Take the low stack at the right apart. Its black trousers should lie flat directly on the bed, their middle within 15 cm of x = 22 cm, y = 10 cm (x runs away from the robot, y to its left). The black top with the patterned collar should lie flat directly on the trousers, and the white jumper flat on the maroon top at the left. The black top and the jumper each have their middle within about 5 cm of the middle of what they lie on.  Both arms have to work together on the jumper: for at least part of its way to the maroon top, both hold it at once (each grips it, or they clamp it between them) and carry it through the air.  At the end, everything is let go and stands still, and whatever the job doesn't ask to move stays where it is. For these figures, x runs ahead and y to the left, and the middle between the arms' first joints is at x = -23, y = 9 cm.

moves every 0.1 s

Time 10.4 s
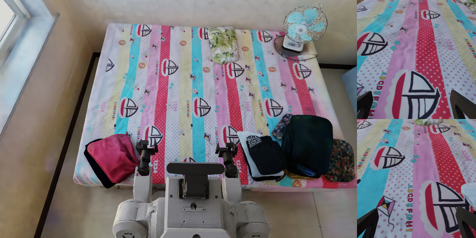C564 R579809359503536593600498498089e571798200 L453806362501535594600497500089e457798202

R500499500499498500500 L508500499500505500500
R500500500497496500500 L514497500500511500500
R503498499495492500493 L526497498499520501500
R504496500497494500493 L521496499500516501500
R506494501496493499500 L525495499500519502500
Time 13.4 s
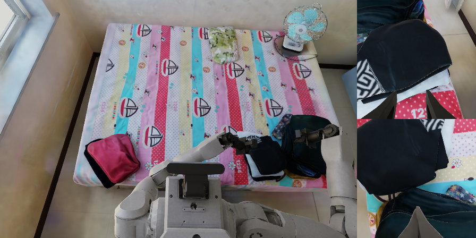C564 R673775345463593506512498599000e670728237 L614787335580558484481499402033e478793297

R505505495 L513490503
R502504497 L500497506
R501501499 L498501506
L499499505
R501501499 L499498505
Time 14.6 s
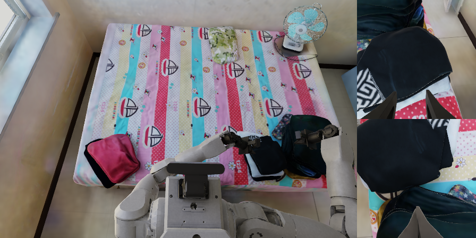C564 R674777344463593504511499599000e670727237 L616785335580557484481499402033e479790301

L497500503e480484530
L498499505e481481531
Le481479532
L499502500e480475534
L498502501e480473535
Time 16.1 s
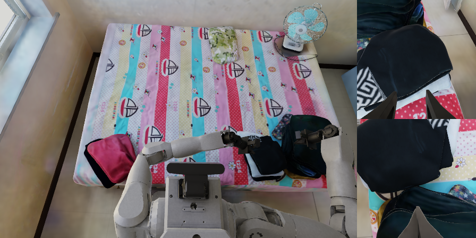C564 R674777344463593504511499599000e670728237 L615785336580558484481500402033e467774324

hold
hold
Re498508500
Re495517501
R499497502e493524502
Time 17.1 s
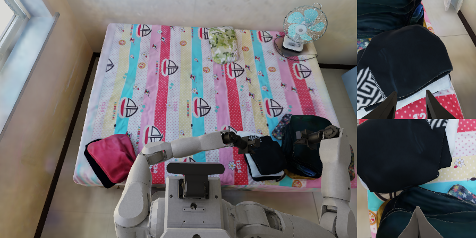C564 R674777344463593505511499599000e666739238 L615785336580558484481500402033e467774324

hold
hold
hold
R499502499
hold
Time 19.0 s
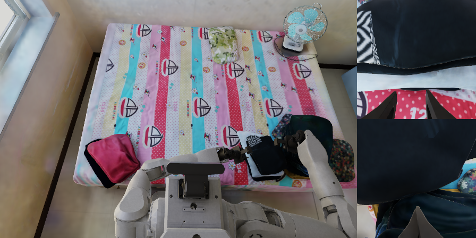C564 R670802343502600499512501599000e669730237 L613814337579559515519500402033e464791303

R501517503 L504516500e502499501
R500515503 L505510501
R501514503 L505511500
R496510501500500501500 L504508500
R492505501501500502500 L504504498
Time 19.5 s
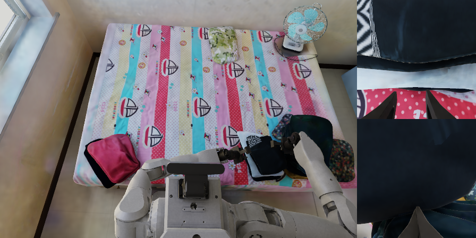C564 R669810344503600499512501599000e670728239 L614819339579558517521500402033e465791303

R487501501501500503500 L505501498
R484501499501500504500 L505499498
R483501499501499509500 L505499497e503496506
R486503498501499513500 L505499497e502495507
R489503498502500518500 L505498500
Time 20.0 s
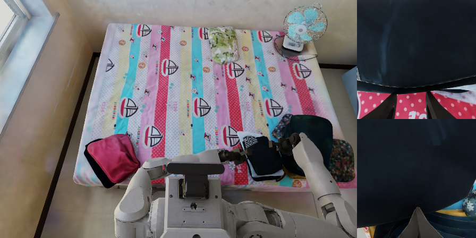C564 R662811343489599501511500599000e669732238 L615820337579559515519500402033e466790304

R492502499502500520500 L505498501
R493503499502501521500 L505497500
R493502501503500521500 L505498499
R492502500503500518500 L509497500
R490501500502500515500 L512497500
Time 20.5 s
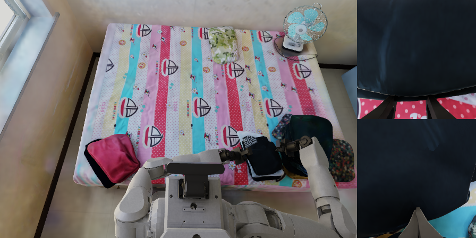C564 R661811343458590505512500599000e666739236 L616821338579560516520500402033e467790305

R491500499501500510500 L512495499
R492500499500499506500 L511493499e507494507
R492492499500499504500 L509484499e504493509
R492485498500499503500 L508473502
R492476498e505487496 L508464499
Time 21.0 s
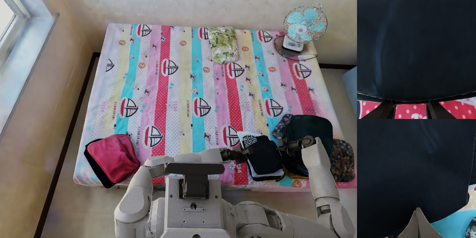C564 R660806344452587508513498599000e666740236 L617820338577562516520500402033e468788307

R493473496e506484495 L508456497501501497500
R494481494 L508461498501501497500
R493488496 L508469499501501497500e503490513
R493497495 L508481498500501497500e502492510
R492500495 L507485498501501497500
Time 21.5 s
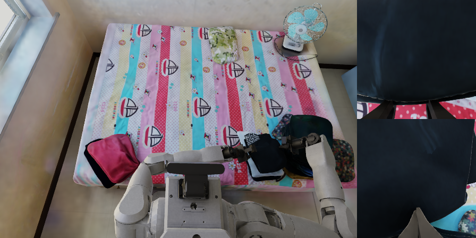C564 R661798345453588508513498599000e667737235 L617810338577562515520499402033e468786311

R492501496 L507487499502500497500
R492501496 L507488498501500497500
R492501496 L507488498501500497500
R492501496 L507488498501501497500
R493501497 L506489499501501497500
R493501497 L506489499501500497500
R493501497 L506489499501500497500
R493501497 L507489498501501497500
R493501497 L506489499501501497500
R493501497 L506489499501500497500
R493501497 L506489499501500497500
R493501497 L507489498501501497500
R493501497 L506489498501501497500
R493501497 L506489499501500497500
R486501501 L499489504501500497500
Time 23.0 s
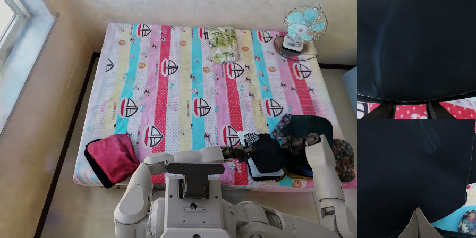C564 R660798344453588508513499599000e667736236 L617810338577562515520500402033e467785311

R479501506 L492489508501501497500
R461500518 L475489521501501497500
R453496525500498501500 L461487532501500497500
R460489522501497501500e507478523 L475486524501499496500e472486516
R471486518502497502500 L473486526502499496500e470483517
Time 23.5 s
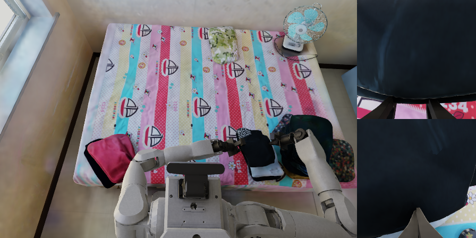C564 R647800352454589507513500599000e669731243 L602810349577561516521499402033e454782315

R477491515 L486486513502502497500
R476497511 L493491505
R484492510 L502494502
R482489513 L485491511
R476493513501499502500 L486491511
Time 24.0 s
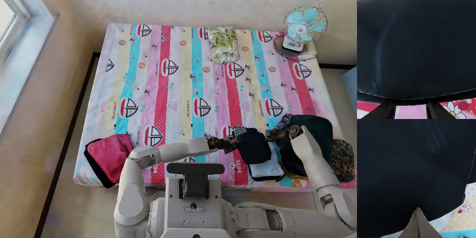C564 R640801356454589506513500599000e669730248 L596808353578560514518499402033e448779318

R472496514 L491493510
R471494518 L478495520e479487508
R468493522 L485491510e483488508
R472493517 L493490508
R471495518502499501500 L479492518
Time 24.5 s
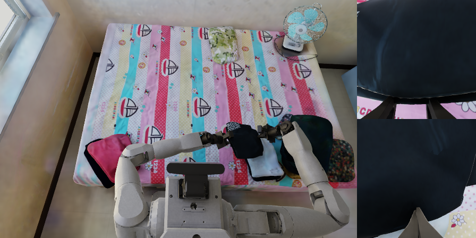C564 R631801364456589506514500599000e665741254 L586808360578561516520500402033e438774321

R468495517 L486492510
R450496526 L470492522
R440495535501499502500 L457492532
R430495541e467541547 L448490538
R424494547e462540554 L444491543
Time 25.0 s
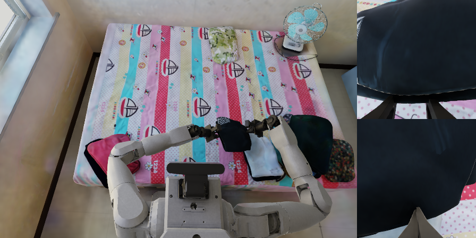C564 R613803374456590505513501599000e657753265 L567807373579560514518499402033e425768322

R421494552501500501500e457536560 L443495542
R419493556e453532564 L444498540
R419498558502500499500e450529565 L445505537
R419503558e446526564 L446510537500500501500
R422513556e444524559 L450521534
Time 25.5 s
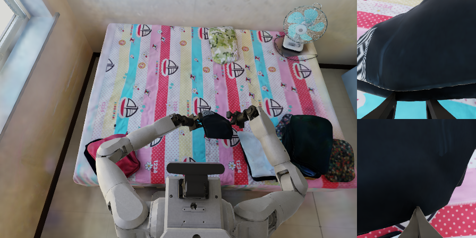C564 R587806391457590504513501599000e642765284 L541809392579559514518500402033e411760321

R426522551e443523553 L453527532
R436534543e446522542 L462536525
R444543535e448522533 L469542519
R458548523e456520520 L482546510
R471548514 L493547503
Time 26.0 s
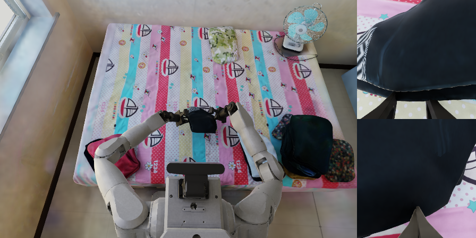C564 R566825407458591506514499599000e622774299 L520827406578560518521502402033e410761319

R484540505 L506540496499502498500
R492533502 L513533493499503498500
R494525501 L515524491499503498500
R493520500 L514518493499502498500
R495513499 L508508496500502498500
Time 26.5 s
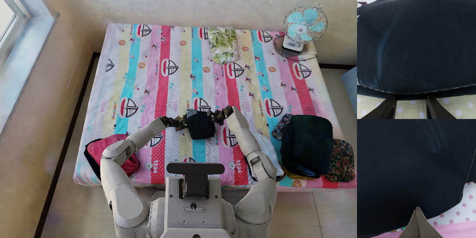C564 R566839409458591507515499599000e616777301 L520845404578561515519500402033e416767318

R498509498 L503504496
R504505499 L495500496
R510502500 L487499496
R512500501 L484499496
R513500502 L484500498
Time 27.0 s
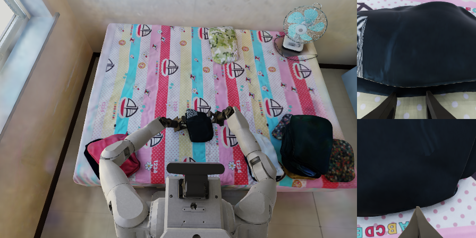C564 R567840408456590505512500599000e616778300 L517844403580559514517501401033e414767317

R511501502 L491501499
R507501502 L496502498
R506500502 L499502497
R505500502 L499502498
R504500501 L499502498
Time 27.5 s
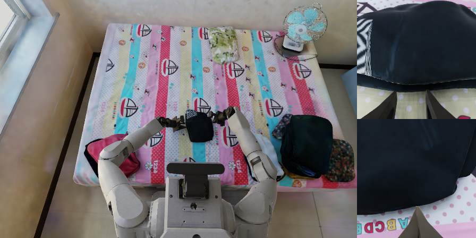C564 R568840408456590505512500599000e616777300 L516844403580559514517501402033e413766317

R503500501 L498503498
R502500501 L498502499
hold
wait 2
R500491500 L500491500
R500481500 L500481500
